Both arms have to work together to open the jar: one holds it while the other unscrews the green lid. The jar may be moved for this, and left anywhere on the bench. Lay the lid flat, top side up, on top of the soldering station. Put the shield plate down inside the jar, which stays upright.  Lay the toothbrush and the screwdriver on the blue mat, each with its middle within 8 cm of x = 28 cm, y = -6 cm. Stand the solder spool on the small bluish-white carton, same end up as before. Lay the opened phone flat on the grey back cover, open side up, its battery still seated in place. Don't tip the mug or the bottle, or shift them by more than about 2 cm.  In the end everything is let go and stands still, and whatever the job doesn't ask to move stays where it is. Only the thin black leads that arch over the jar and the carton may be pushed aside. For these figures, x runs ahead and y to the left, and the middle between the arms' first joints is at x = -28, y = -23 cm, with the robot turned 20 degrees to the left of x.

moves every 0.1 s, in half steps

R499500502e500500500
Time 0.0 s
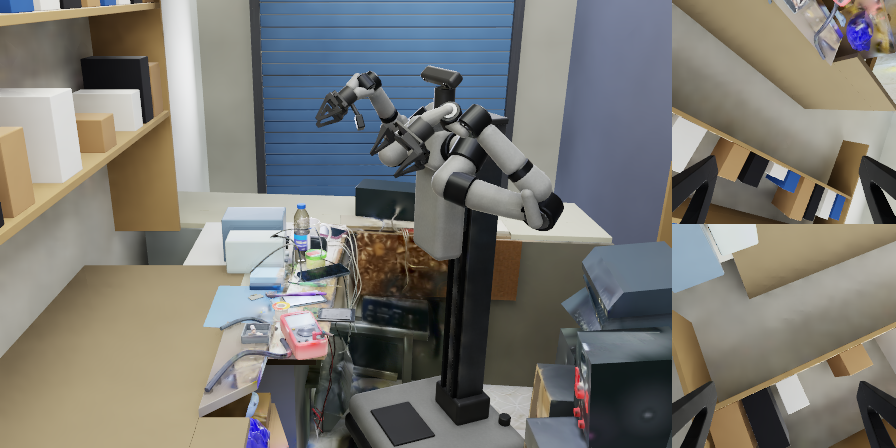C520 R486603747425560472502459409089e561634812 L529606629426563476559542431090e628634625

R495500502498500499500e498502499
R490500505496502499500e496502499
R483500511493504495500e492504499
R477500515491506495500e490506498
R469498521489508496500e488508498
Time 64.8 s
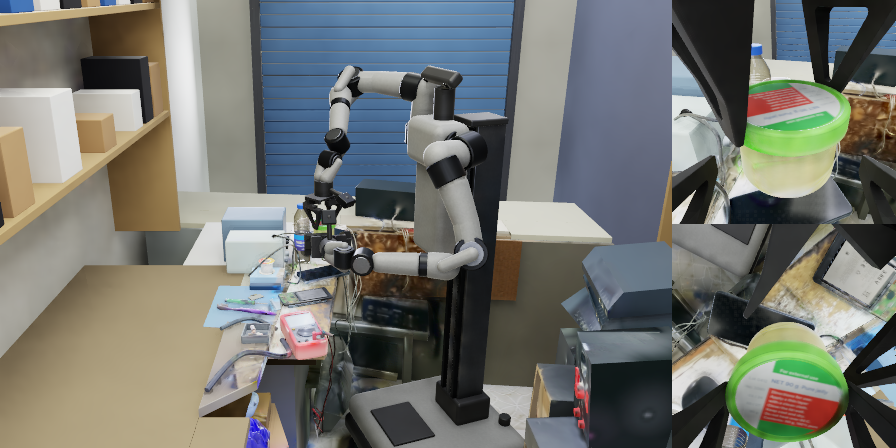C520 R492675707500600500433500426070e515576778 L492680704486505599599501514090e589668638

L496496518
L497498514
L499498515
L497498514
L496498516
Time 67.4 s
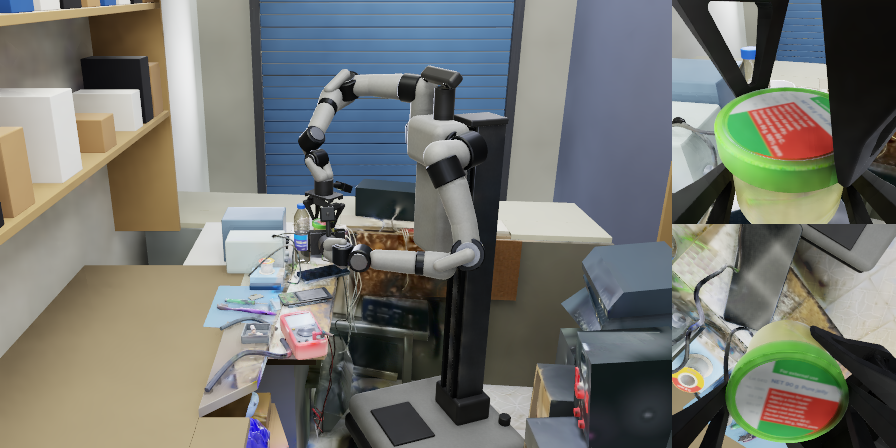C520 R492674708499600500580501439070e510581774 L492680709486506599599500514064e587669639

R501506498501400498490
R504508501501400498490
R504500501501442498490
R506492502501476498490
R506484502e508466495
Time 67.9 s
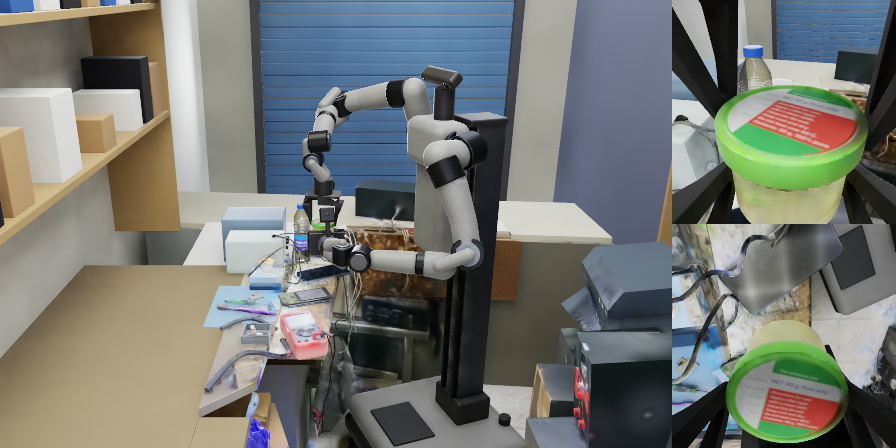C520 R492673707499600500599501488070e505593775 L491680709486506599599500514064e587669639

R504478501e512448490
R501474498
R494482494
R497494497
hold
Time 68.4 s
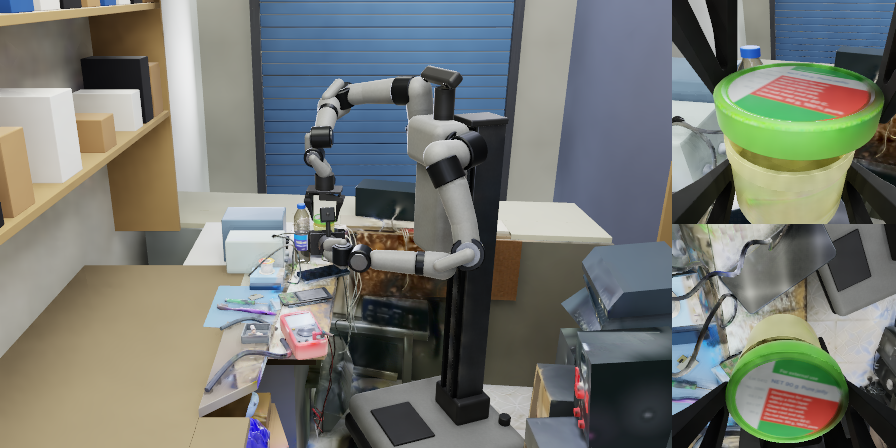C520 R493670708500600501599501489070e507587774 L492680709487506599599500513064e588669639

hold
R474488512498516499490 L496506482500484500490
R448476526498530499490 L494514464500470500490
R449478522499526504490 L501520467499478497490
R448492526501526504490e511472498 L505524468499478496490
R445506529502532501490e508478495 L496514458501468498490
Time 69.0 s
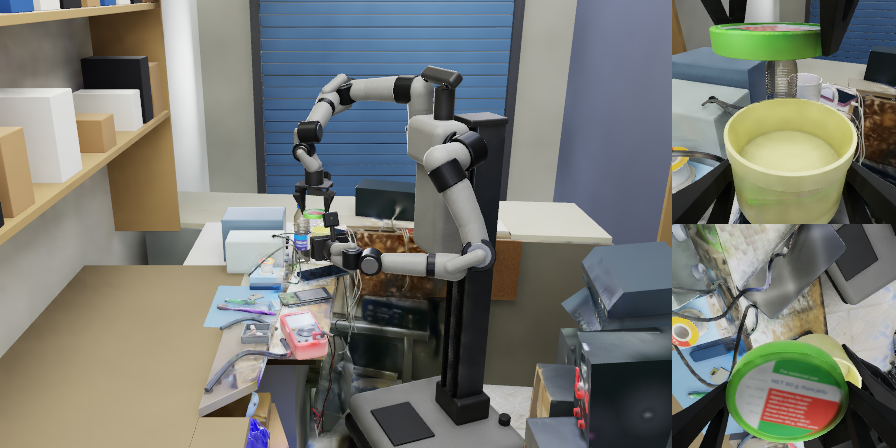C520 R484668713502600500595499468070e508584775 L490682702466506594594500534064e595669640

R427508537501540503490 L494516447499460497490
R428508534499538504490 L501528451499462496490
R458508521499522502490 L505520474499480497490
R456510522501524503490 L502518471499478497490
R446514527500532500490 L495514460498470499490
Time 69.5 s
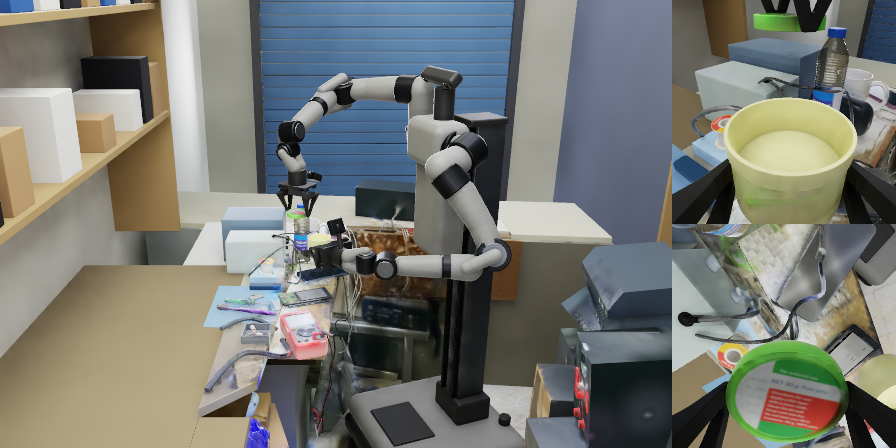C520 R470670719501600500583499444070e508583775 L488685692442507581581499558064e605670642

R453510523501524503490 L499514468498478499490
R458512521499524502490e496498488 L504520472499478497490
R451514523498530499490e493502483 L498516459498470499490
R455508524501522503490 L499512468497478501490
R458506523501524503490 L503516474498478499490
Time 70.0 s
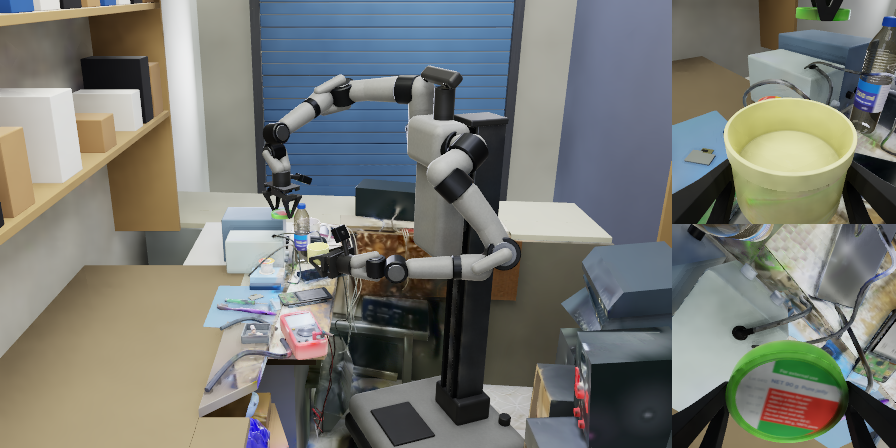C520 R459672726501600500568500427070e507584772 L487689684426508567567498574064e612670646

R450512520500530500490 L497514461498468499490
R454510522501524503490 L498512470500478500490
R460514524502524501490 L499516472500478500490
R451514523498530499490 L496516458498470499490
R459514526502522501490 L495512466498476499490e510500508
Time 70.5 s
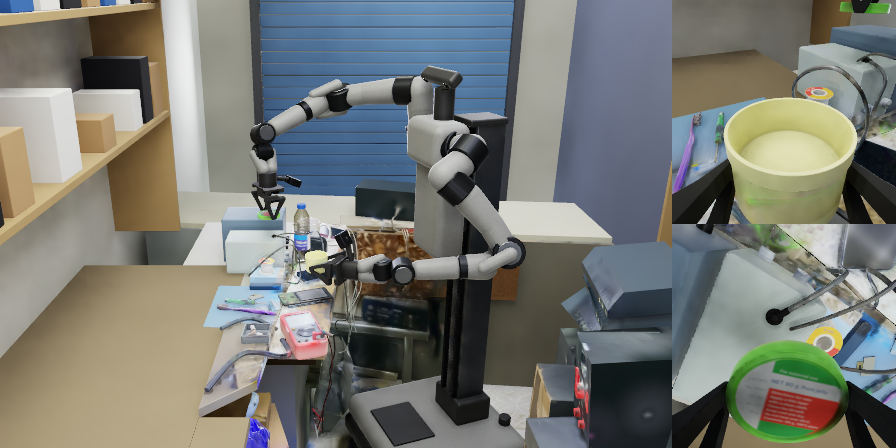C520 R447675731500600500549500413070e504588768 L486692674412509547547499588064e616672651

R463514525503522499490 L499512472501478498490e509500510
R451516525501530498490 L495514460498470499490
R464512523501522498490 L498512471498478499490
R481536518503516499490 L500512477500480500490
R477554517503516499490 L497514467500474500490
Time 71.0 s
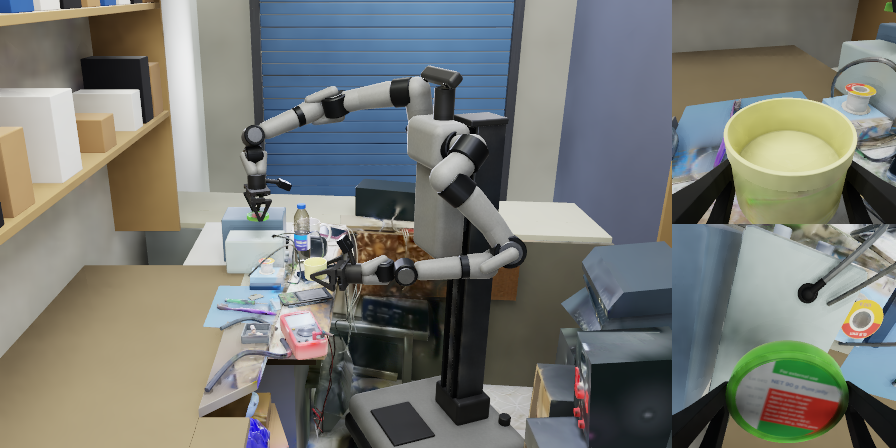C520 R438679736500600499531499405070e501593763 L485694667405510528528500596064e618673655

R474558518503516499490 L497514467500476500490e500504513
R490560511503508499490 L498524463499472497490e497504514
R499562497 L497530456499466497490
R501548496 L496550469499474496490
R502528501 L499560485500486494490
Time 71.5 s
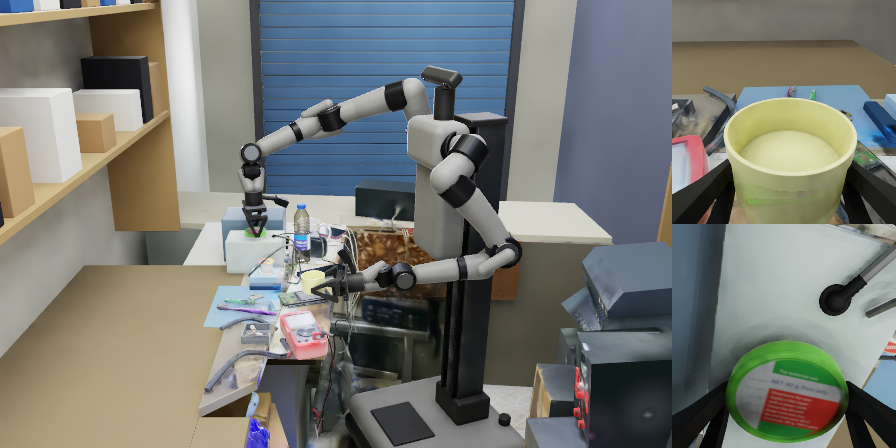C520 R436692738501600500526500404070e499602759 L484702657401512504504500600064e616675660

R499512504 L501560492499492491490
R495506502 L498540493499492496490
R496502501 L495528496499496497490
R497502501 L496524501
R497502503 L497524501499502497490
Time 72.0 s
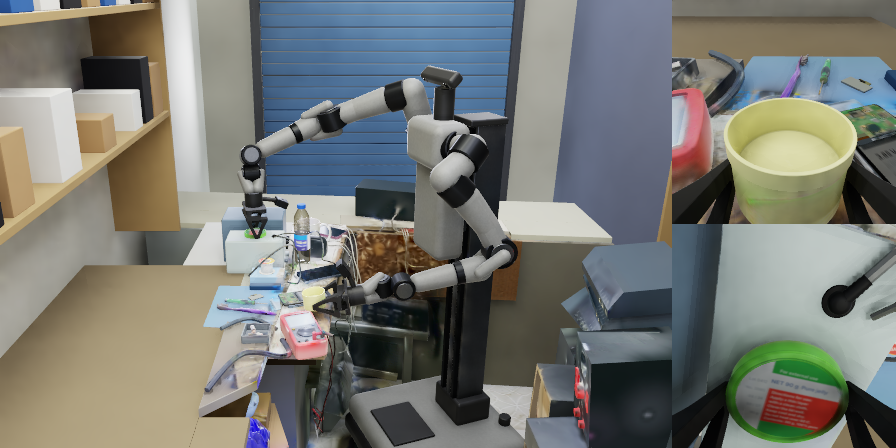C520 R436693738501600500526500403070e499602758 L485713655402517499499500600064e614676663

R497502503 L499520504
R497502503 L496514505
L498514506501502498490
L498510506
L498510506
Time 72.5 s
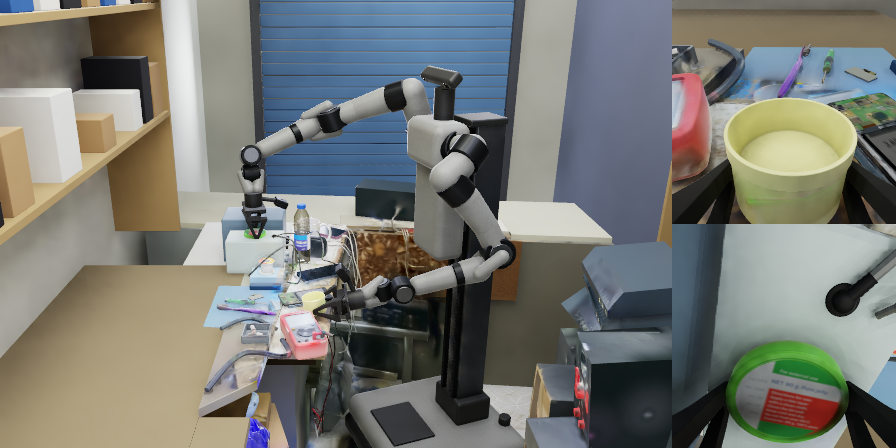C520 R436693738500600500526500403070e499602758 L485716655402519499499500600064e613677663

L498514506
L498512506
R500500500500500500514 L497506508500502500514
R500500500500500500514 L499504508498502499510
R500500500500500500512 L500504506499504497508
